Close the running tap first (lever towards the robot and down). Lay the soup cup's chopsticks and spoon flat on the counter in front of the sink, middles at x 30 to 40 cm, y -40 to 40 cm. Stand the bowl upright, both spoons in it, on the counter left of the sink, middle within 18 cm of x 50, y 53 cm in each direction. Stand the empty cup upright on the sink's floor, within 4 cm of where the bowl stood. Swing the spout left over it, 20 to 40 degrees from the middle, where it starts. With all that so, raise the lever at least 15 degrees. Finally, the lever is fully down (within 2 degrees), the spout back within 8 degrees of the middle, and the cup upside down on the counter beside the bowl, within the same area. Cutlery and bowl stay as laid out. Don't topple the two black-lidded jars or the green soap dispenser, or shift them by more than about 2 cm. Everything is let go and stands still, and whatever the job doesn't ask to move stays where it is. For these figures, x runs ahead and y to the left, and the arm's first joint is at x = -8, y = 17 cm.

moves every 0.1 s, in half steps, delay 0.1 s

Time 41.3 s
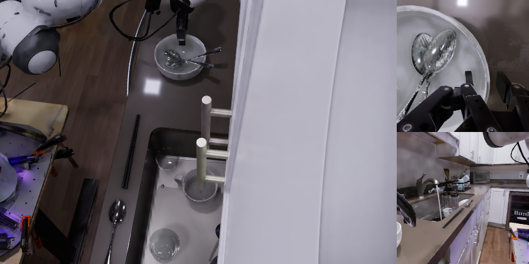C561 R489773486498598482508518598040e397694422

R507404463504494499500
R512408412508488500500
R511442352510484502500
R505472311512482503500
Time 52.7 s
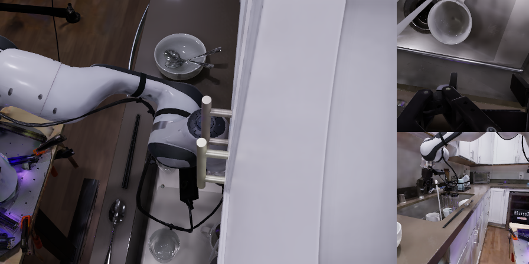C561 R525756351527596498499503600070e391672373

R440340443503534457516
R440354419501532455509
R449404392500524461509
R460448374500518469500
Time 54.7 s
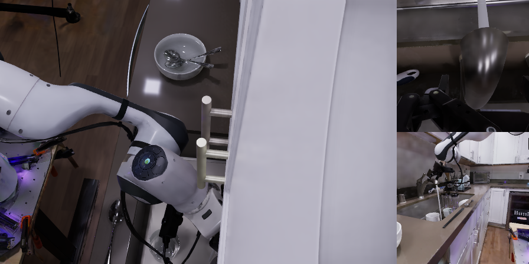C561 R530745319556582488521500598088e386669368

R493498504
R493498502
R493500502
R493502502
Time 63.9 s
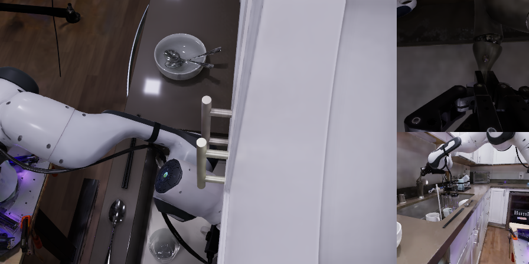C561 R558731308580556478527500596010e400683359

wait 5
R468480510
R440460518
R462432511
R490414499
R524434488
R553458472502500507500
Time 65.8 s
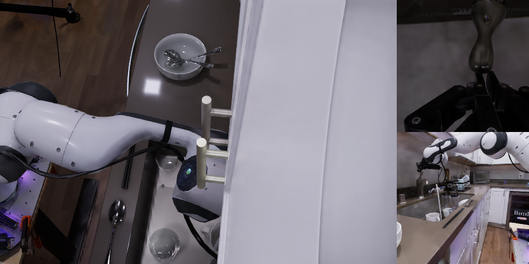C561 R569722306580556479526500597010e408694358

R445542505
R440544507
R440550509
R439556511502500507500
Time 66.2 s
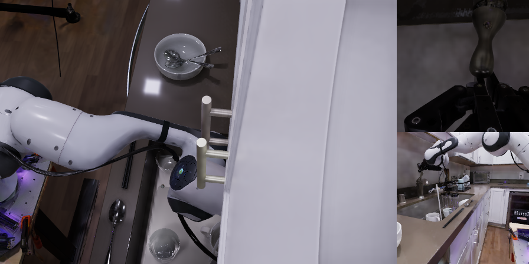C561 R566723307581554477527500596010e406690358

R448554509502500507500
R455550505502500507500
R462548503504500507500
R468546502504500507500
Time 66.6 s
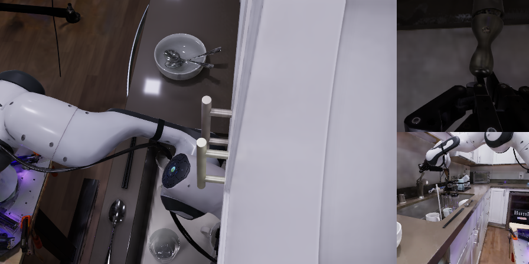C561 R563724308581554477527500596010e403687359

R471544501502500507500
R473542501503500505500
R475542500503500505500
R480540499502498507500
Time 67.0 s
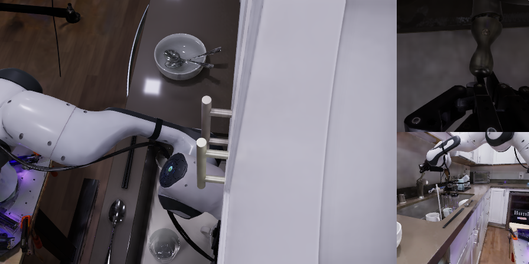C561 R561725308581554477527500596010e402685359

R484536498500498506500
R490526498
R496516501
R498516501
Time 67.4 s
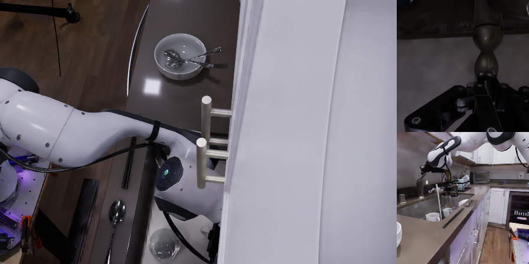C561 R559728308581555477527500596010e401684359

R498516501
R498516501
R498516501
R498516501
R498516501
R498516501
R498516501
R498516501
R484476506503500505540
R469438509503500505540
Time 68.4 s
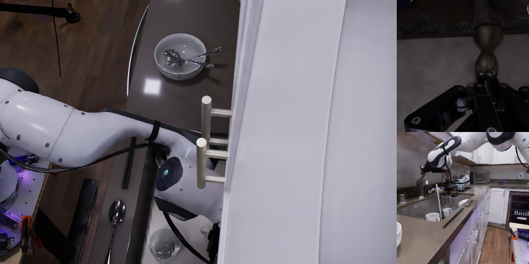C561 R559728308581555477527500596013e400683360

R426442547509512515540
R390450583512524526540
R365484622519540538540
R351512646524552543540
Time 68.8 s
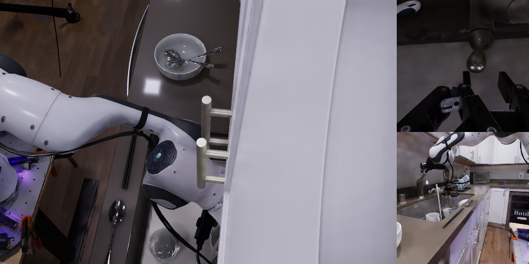C561 R548724316572564474533500594048e393675367

R367538631523554541539
R388554606520552536530
R447566546511538523522
R496570499503528511513
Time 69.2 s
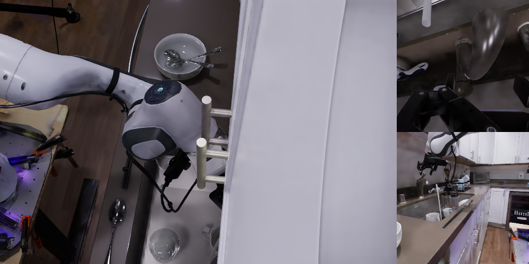C561 R530735337549582470553499585083e384667377

R531560467498518501500
R550548457494512499500
R554518466493508494500
R557490479494506490500
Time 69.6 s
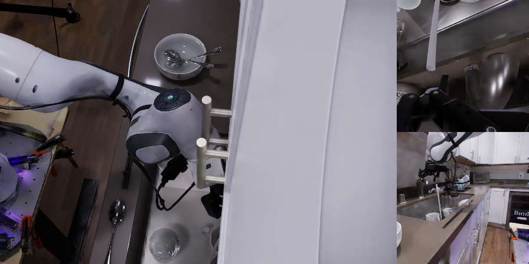C561 R528748333543585469558501582088e387668378

R554470489494506490500
R551462493497506489500
R549462494497506489500
R547464493496504491500
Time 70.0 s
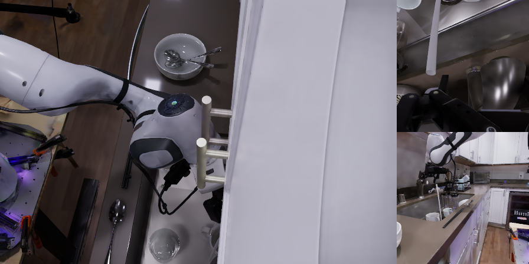C561 R529749333543584468558501581088e389670378

R543468494496504491500
R536468495496502493500
R528468497496502493500
R517472498
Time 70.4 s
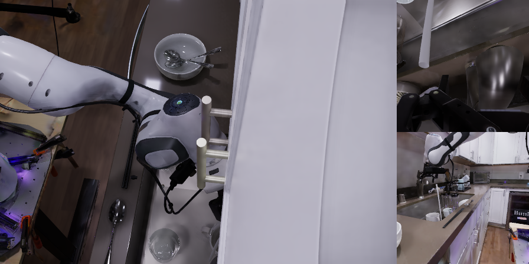C561 R534747332545583467560500580088e391671378

R508480500
R500490502
R496498501
R494502500
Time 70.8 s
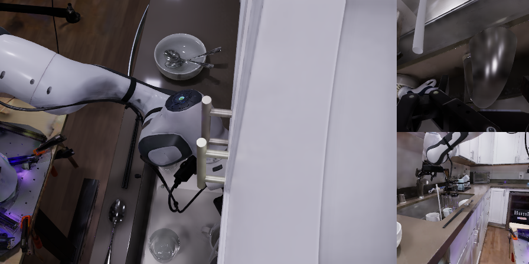C561 R536744332547582466560499580088e392672378

R492502498
R492502500
R494504500
R493504502
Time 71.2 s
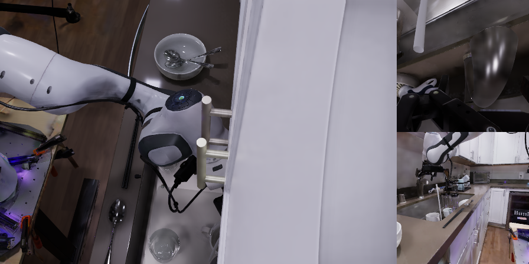C561 R535744332546581465560500580088e392672378

R493504502
R493502502
R495500503
R496498501
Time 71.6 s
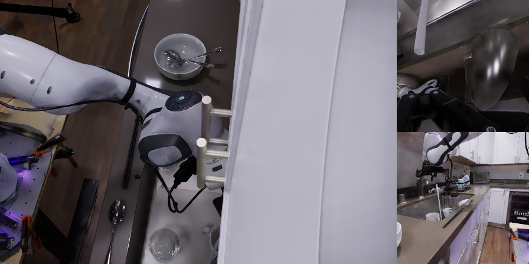C561 R535745332546582465560500580088e391672378

R485498480502488500500
R471496460502478500500
R466496440502464500500
R464494431502454499500
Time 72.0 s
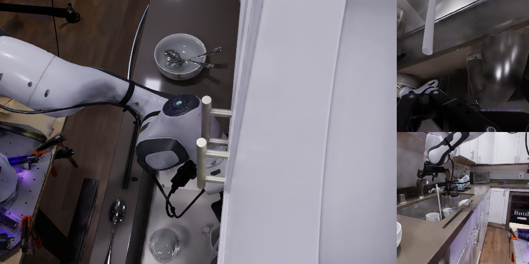C561 R533745327547582468555501583088e390671376

R469492436502452499500
R476492442501452496500
R485492455501456496500
R492492465499462496500
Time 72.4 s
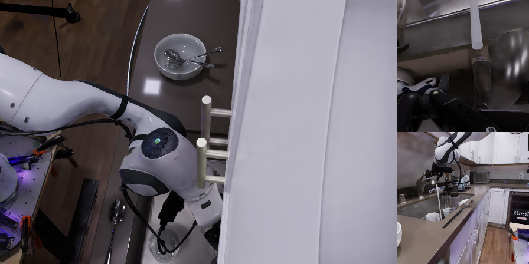C561 R528746317552583480536500593088e387669369

R495492470499466496500
R499492471499468496500
R501492480501476496500
R503492486501484496500
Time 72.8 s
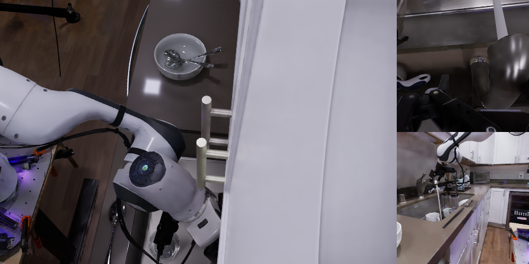C561 R527746313555583487523500597088e386669366

R507492496501490496500
R508492500501494496500
R508492500503494497500
R507492498
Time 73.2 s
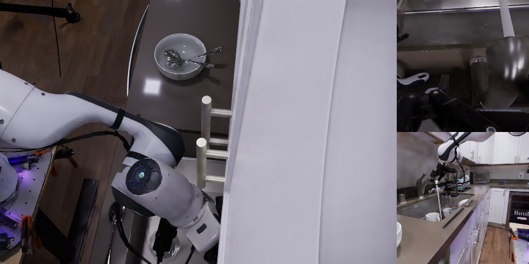C561 R527746313555583488521500598088e385669365

R507492496
R505492495
R504496499
hold
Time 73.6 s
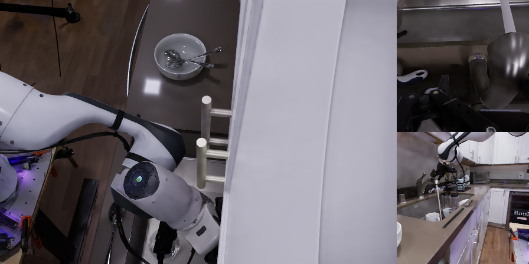C561 R527744312557582489519499598088e385669364

R501502502
hold
hold
hold
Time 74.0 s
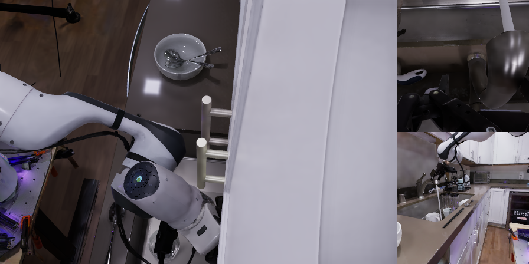C561 R527744312557582490519499598088e385669364

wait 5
R481468512
R459432525
R437406570500502506500
R419390615501502511500
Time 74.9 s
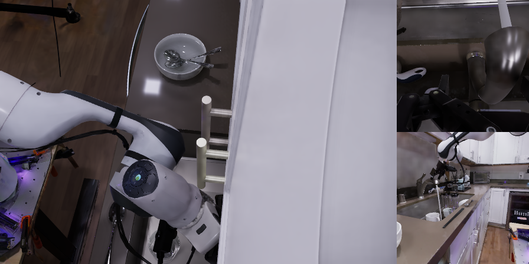C561 R526739314557582491518499598088e382667366

R422436660500500523495
R432488683502496532495
R454570664501484544482
R477630637501476552485
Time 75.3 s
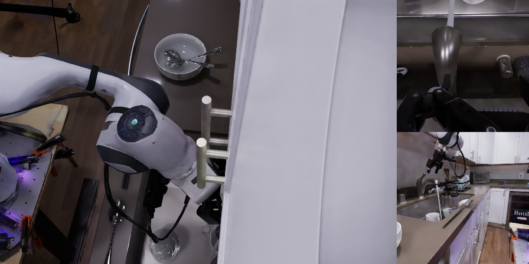C561 R519731340545589495512499599080e376663371

R496674588501474552477
R517692554498476549487
R530702514496480540484
R534704488496486532491
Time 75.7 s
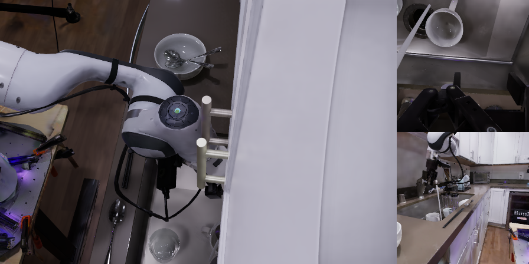C561 R516758353521598502500498600057e387669372

R534700472495490528489
R530696462494492523495
R529678460493494521491
R528662462493494519500
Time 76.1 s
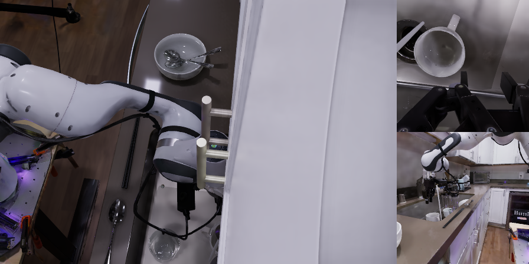C561 R519789351507600504496497600046e402683369

R527624468492494515494
R523592473493496511500
R520548480492496506500
R515518483493498502500
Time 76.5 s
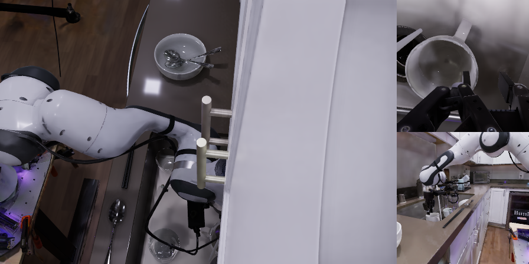C561 R521807348500600504494497600040e411694367

R510498486493498502500
R505492487494498500500
R501492488494498500500
R499496489494498500500
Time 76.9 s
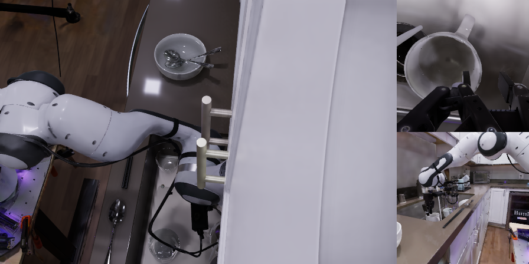C561 R523807347500600503494497600040e412697366

R498498491494498500500
R497500495
hold
hold
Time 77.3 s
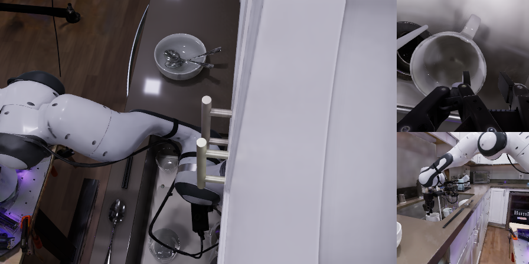C561 R522807346500600501493499600040e412697366

hold
hold
hold
hold
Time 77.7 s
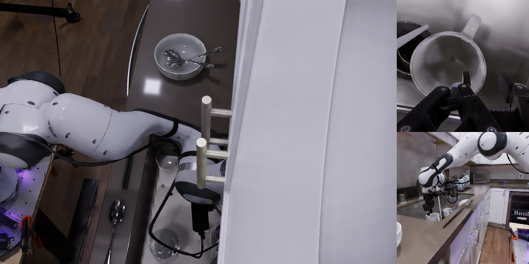C561 R522807346500600500492500600040e412697367

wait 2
R497528505
R496558509
R498574510
R502582507
